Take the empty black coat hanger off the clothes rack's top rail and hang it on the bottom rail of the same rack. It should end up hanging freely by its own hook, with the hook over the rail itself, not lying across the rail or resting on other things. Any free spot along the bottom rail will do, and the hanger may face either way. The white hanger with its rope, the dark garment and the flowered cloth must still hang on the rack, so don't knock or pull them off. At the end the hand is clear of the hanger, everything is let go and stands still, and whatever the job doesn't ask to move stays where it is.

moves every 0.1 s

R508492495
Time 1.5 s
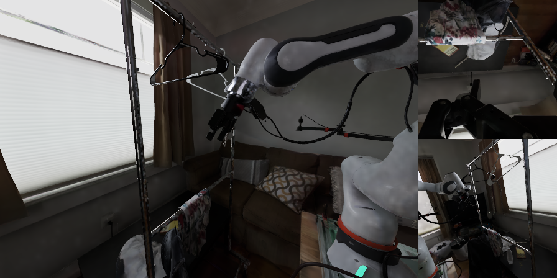C510 R504529363454589505452481414089e647473322

R516485490501500500500
R531467481503500500500
R544452473504500499500
R550434469506501499500
R551423469507502500500
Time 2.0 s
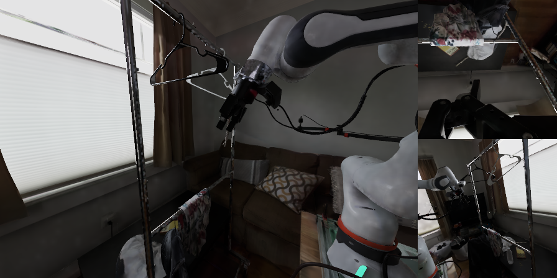C510 R511519358455589506453482413089e655476318

R544416474508502500500
R536413480508502499500
R523412487508502498500
R513410492507503497500
R499409500507503497500
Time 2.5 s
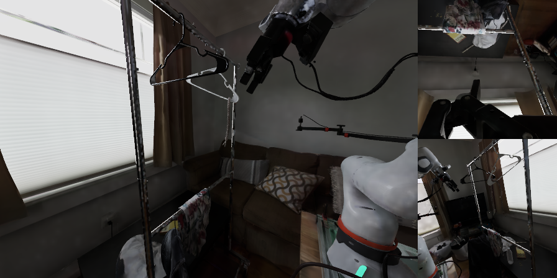C510 R526484348453587516454491412089e661480314

R489408506507503497500
R477418515507503496500
R469428520506503496500
R467447521504502496500
R469462520502502496500
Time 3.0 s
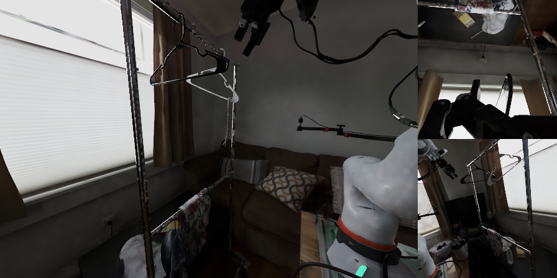C510 R520458352454586523452498412089e646473319

R479476514501502497500
R489485509
R497490504
R502492501
R503493501
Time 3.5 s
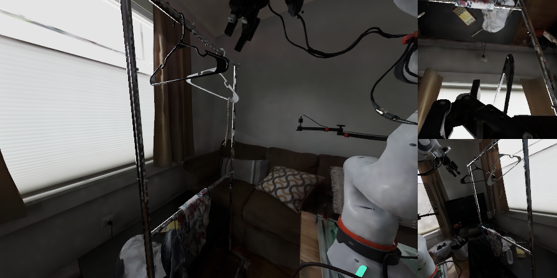C510 R515455354455586523453498412089e638471323

R503495501
R501496502
R500498502
R499500502
hold
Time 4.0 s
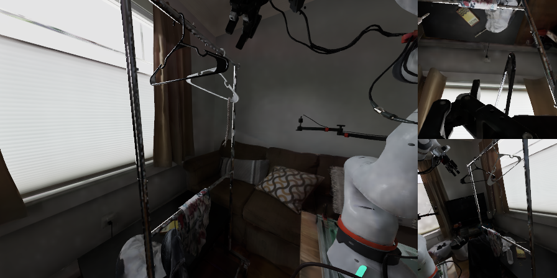C510 R516453355456587525451500413089e637471323

hold
hold
hold
hold
R498506500498501497489
R495512501496503493489
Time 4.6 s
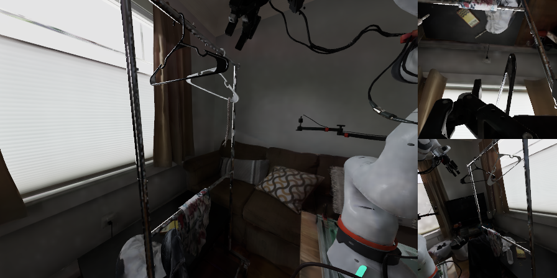C510 R516454355458587524450500413082e635471324

R490522503493505489477
R483530506491506486485
R480533507491506486472
R480532508491505487482
R483527506493503490484
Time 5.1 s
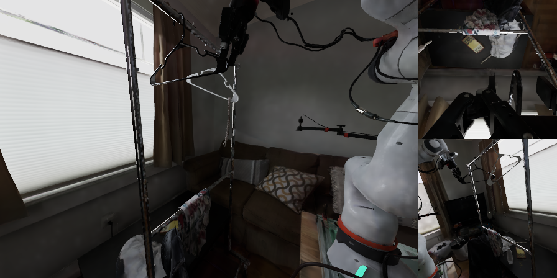C510 R512466357475595517444500417051e625469328

R487522504495502493492
R492514501497501496500
R497507499498500498500
R500502498499500499460
R501500497499499499460
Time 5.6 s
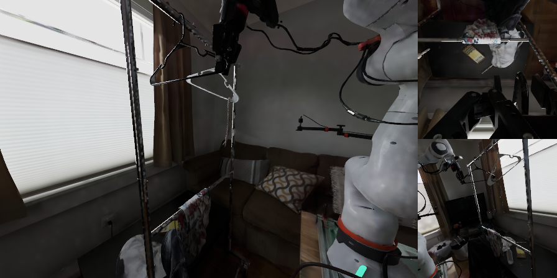C510 R510471358480597514443500418038e621469331

R500499497499499500460
R499500498499499500467
R498500498499499500476
R498501498499499500485
R499501498499499500493
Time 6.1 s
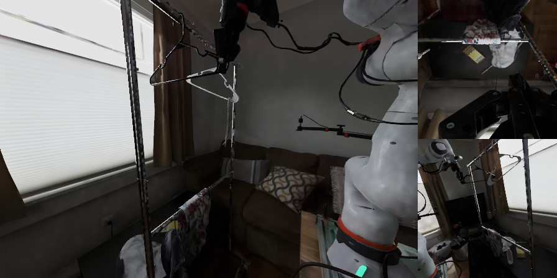C510 R510471358480597514443500418006e620469331

R499501498500500500493
R499501498500500500493
R500501498
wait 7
R499493500
R499485501
R498474501
R497465503
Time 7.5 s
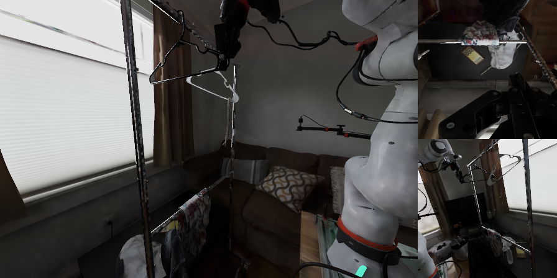C510 R510469356480597513443500418006e619470332

R497464504
R496467505
R501476500
R507483495
R519490486
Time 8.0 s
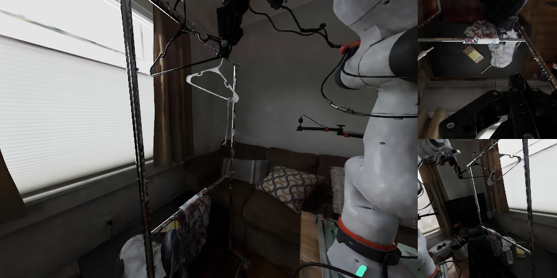C510 R512460356481597513443500418006e611471336

R530494479
R543499471500500499493
R553504467499500497493
R566520466496501493493
R574533467493502490493
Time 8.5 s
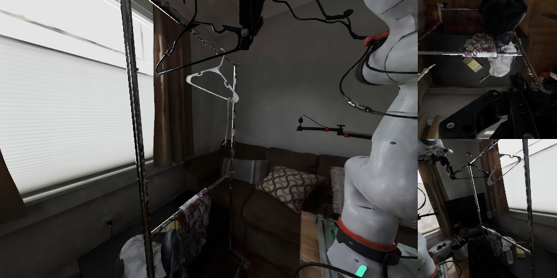C510 R523459346483598511444500417006e620470330

R575550473491503486493
R574562479489503484493
R569573487488503483493
R565579492486503482493
R561584498486503482493
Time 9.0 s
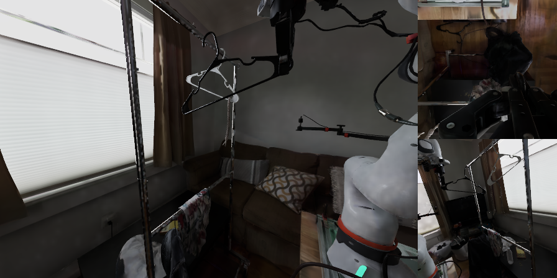C510 R549481336507600496440501420006e640472321

R558586501485502483493
R553589505486501485493
R549591508486501486493
R543593512487501489493
R536596515489501492493
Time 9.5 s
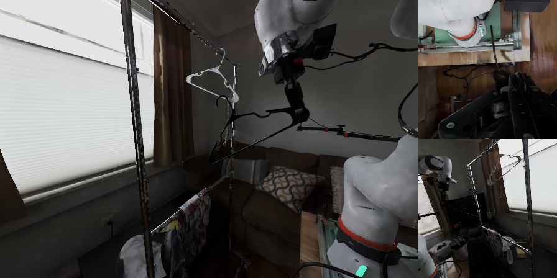C510 R566508338529594481438504422006e650475317

R529597519490501494493
R526598522492501496493
R523598526494501498493
R521597530496501499493
R518596535499501501493
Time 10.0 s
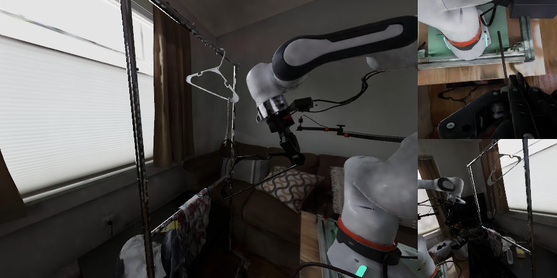C510 R574546346537587469434501425006e653476317

R516594539501501503493
R512592543503501505493
R510590546504501506493
R507588549505502507493
R505587551506502508493
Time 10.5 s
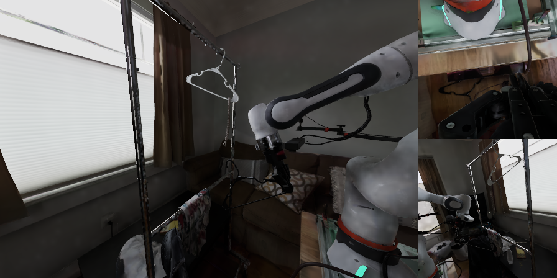C510 R578579361532590470430501429006e648474319

R503586554507501508493
R502584555507501509493
R499583557508501509493
R498582559509501509493
R497575555508501508493
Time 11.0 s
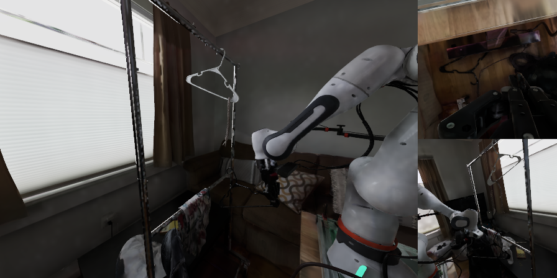C510 R577608381519596479426500433006e633470331

R496568551508500507493
R496553541506499506493
R497540534505498505493
R497523524503498503493
R497511517503497502493
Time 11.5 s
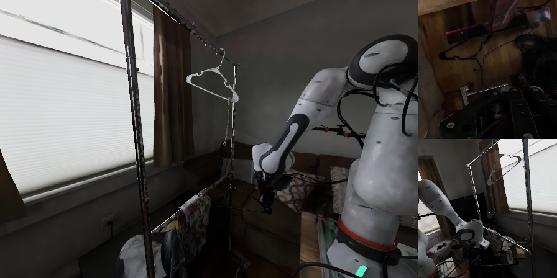C510 R577625392514598483423500436006e617470346

R497503512502497502493
R497499509502497502493
R498499508502497502493
R499499507502497502493
R500499506502497502493
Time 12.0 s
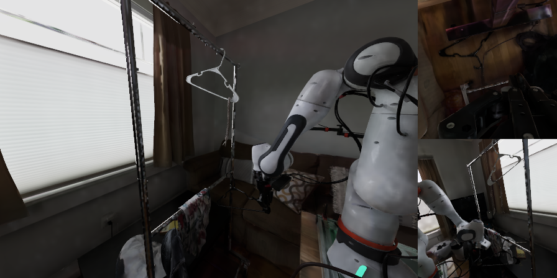C510 R576626394513598485424500435006e616470348

R501499504
hold
hold
R500500498
R500500497
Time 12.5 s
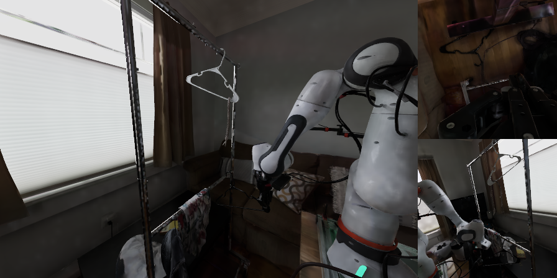C510 R576626395513598486425500433006e616470348

R500500497
R500500497
hold
hold
hold
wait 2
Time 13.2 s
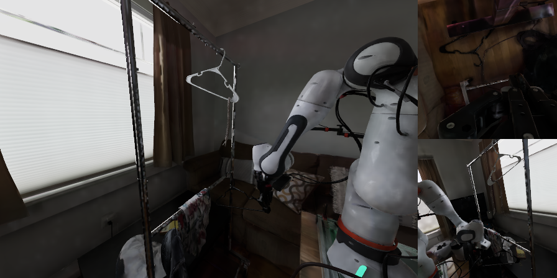C510 R576626394513598486426500433006e616470348

hold
hold
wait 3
R493504507501501501493
R486509515503501503493
R475518527506500505493
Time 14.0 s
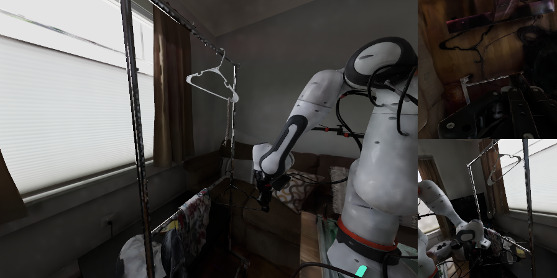C510 R575626397510599489426500433006e615471349

R466528536507500507493
R461539541508501508493
R460547543508500508493
R464557539509499508493
R468564534510498509493
